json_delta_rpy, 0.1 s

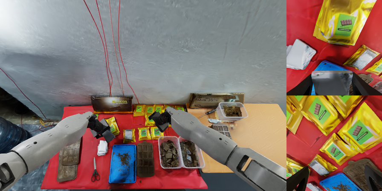R 527 -45 138, 15 27 -95, -69 -66 -30, 80. L 479 276 123, 3 -25 -97, 60 -77 22, 55. Base. Camera 160 58 1018, 56 -3 -83, -1 -100 2

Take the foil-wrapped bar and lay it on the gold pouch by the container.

{"right": {"position": {"x": -2.6, "y": 4.6, "z": 3.1}, "rotation": {"roll": 1.7, "pitch": -1.4, "yaw": -5.7}, "grip": 0.94}, "left": {"position": {"x": 4.3, "y": -16.0, "z": -1.1}, "rotation": {"roll": -1.1, "pitch": -1.7, "yaw": 5.2}, "grip": 0.49}}
